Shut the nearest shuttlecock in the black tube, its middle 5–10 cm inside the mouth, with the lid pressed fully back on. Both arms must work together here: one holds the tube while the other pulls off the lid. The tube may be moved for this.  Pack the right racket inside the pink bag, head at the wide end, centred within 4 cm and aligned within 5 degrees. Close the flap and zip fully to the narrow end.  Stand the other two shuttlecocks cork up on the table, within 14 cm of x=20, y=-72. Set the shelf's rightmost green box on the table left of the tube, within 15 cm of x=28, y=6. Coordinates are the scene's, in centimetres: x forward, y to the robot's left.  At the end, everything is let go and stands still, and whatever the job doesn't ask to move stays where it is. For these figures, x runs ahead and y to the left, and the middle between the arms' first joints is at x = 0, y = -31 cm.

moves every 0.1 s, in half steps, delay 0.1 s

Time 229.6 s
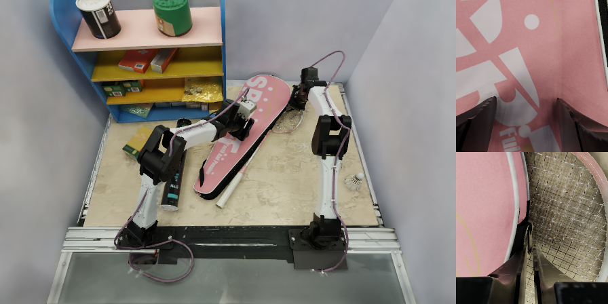C561 R568736438485586548592529476005 L513728403554563556573499432060

R502498510503506504495 L500434439511504492500
R504500510502506502495 L511448454511504490500
R502500510502506502495 L518462473511504490500
R502500510 L518478487510504488500
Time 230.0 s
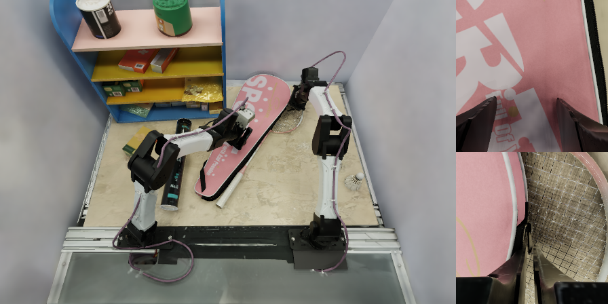C561 R568736438485586548592530475005 L510727394552563557573501432060

R502500510 L516492487507504491500
R502500510 L516504485505506491500
R499498508 L513516482503506493500
R499498508 L513514480499506496500
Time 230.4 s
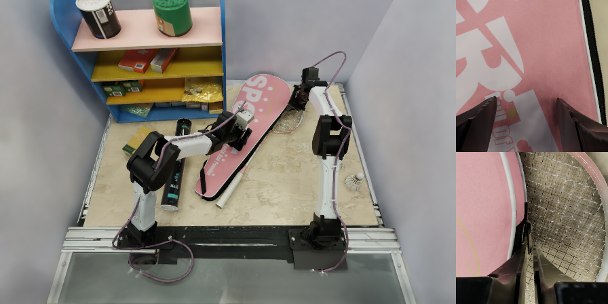C561 R568736438485586548591531474006 L511727394554558561574502433060

R499498508 L511514478496506501500
R499498508 L509490480494506503500
R499498508 L511466482492506503500
R499498508 L517456505492508503500
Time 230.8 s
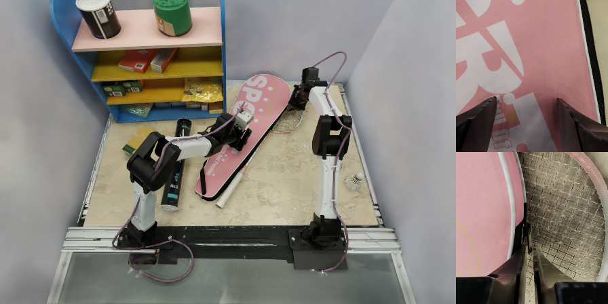C561 R569736438485586548591531473006 L511727394555556562574502433060

R499498506 L521446531492508501500
R499498506 L528450560495506497500
L532450586498506490500
L527452591502506489500
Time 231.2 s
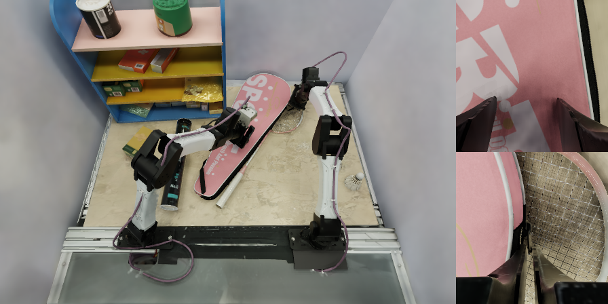C561 R569736439486586549591531472006 L514727397554562558573500432060

L522452598502504489500
L522452598504506489500
L525450593504506489500
L523452594504508489500
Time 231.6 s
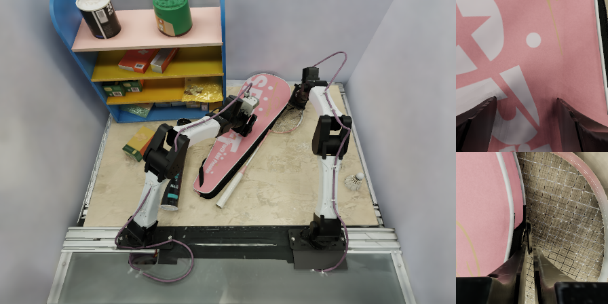C561 R569736439486586550591531471006 L518727412554562557574497433060

L520452590504508489500
L519452580504508489500
R499502496 L512466561504506489500
R499502496 L509480541503506491500
